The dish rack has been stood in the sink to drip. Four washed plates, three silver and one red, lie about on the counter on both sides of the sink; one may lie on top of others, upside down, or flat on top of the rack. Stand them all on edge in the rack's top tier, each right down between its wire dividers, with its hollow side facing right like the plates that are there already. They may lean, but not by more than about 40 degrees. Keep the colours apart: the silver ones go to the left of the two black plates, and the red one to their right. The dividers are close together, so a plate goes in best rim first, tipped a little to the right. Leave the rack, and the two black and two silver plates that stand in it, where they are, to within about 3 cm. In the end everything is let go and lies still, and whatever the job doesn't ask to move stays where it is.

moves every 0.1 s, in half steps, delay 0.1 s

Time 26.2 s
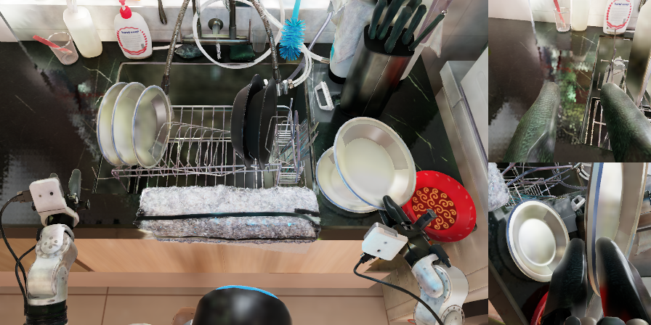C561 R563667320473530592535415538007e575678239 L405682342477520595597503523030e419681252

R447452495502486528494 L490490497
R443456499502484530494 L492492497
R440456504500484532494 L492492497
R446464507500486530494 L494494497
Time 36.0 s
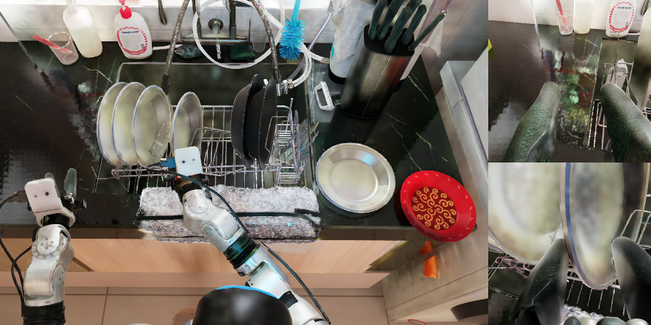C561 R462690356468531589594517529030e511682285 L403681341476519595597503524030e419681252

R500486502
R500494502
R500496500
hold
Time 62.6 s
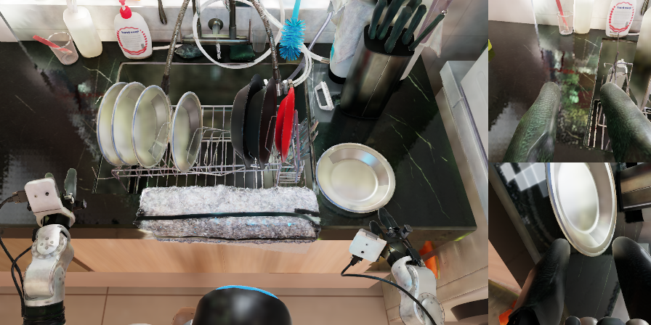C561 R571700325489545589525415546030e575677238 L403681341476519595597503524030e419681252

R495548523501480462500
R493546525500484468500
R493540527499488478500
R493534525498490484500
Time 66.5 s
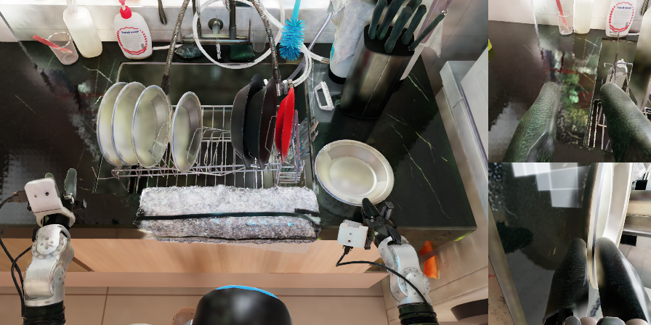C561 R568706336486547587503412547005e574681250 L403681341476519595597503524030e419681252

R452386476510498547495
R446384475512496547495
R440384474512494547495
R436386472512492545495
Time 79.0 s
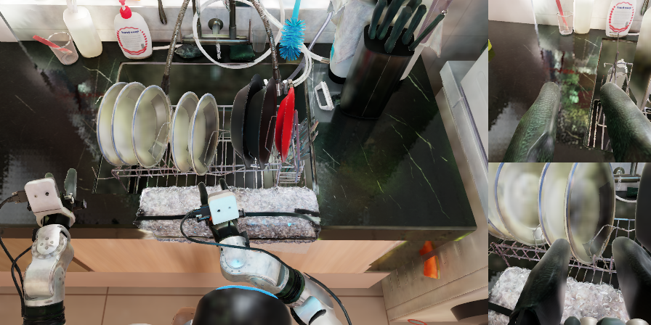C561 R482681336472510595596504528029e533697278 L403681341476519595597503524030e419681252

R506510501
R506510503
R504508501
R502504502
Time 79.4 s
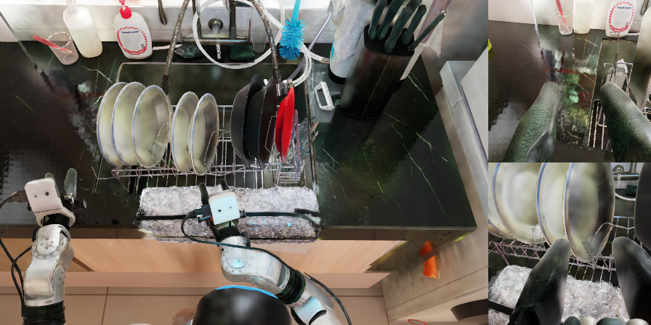C561 R483682336472511595596504528029e533698278 L403681341476519595597503524030e419681252

R502504502
hold
hold
hold
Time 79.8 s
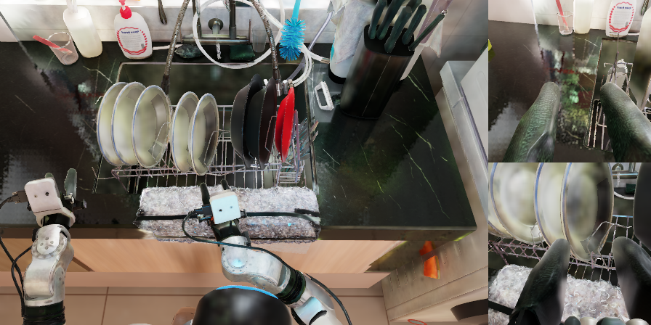C561 R483683336472512595596504527029e533698278 L403681341476519595597503524030e419681252

hold
hold
hold
hold
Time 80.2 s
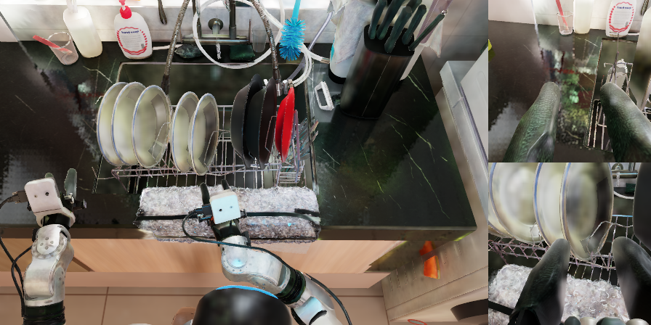C561 R483683336472512595596504527029e533698278 L403681341476519595597503524030e419681252

hold
hold
hold
hold
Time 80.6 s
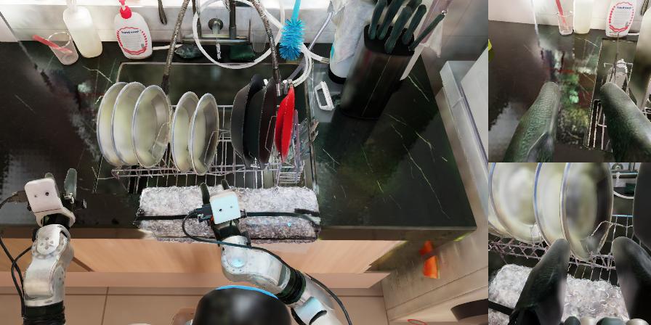C561 R483683336472512595596504527029e533698278 L403681341476519595597503524030e419681252

hold
hold
hold
hold
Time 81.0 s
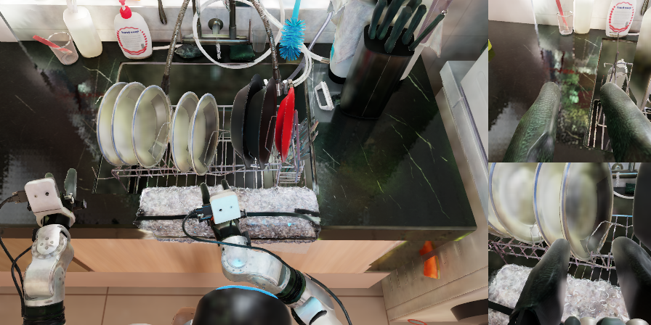C561 R483683336472512595596504527029e533698278 L403681341476519595597503524030e419681252

done
